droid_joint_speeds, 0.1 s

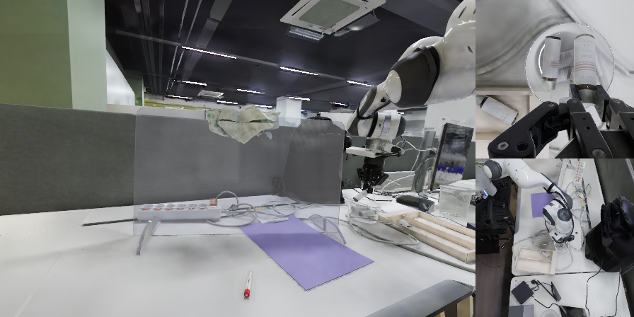R joints -35 65 -17 -50 22 112 48, 586 -530 127, 5 6 -100, 99 -17 4, 22. Camera 53 327 330, 91 -40 -12, -39 -92 5

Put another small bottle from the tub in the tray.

[0.00, -0.03, 0.01, -0.06, 0.02, 0.06, -0.01, 1.00]
